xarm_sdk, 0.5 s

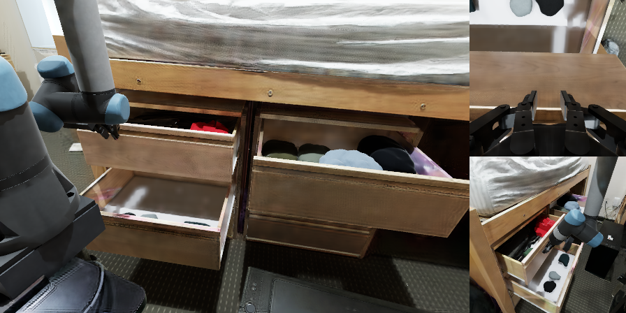R 438 299 -490, 48 10 -87, -23 97 -1, 31. Camera -135 -374 -128, 83 28 -49, 34 -94 4
arm.set_servo_cartesian([437.5, 299.2, -489.7, -179.3, 29.5, -166.6])
arm.set_gripper_position(306)

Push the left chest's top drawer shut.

arm.set_servo_cartesian([432.0, 297.5, -527.9, -179.8, 29.6, -167.9])
arm.set_gripper_position(307)
